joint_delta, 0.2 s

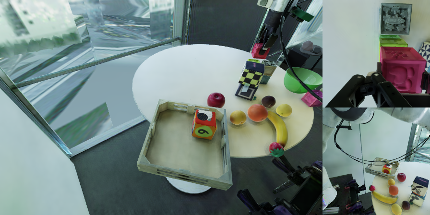R joints -21 43 -11 -73 8 114 -72, 654 -345 174, 0 1 -100, -72 69 1, 50. Camera 315 448 518, 58 -38 -72, -55 -84 0

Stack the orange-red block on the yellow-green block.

R502504500490500513501460
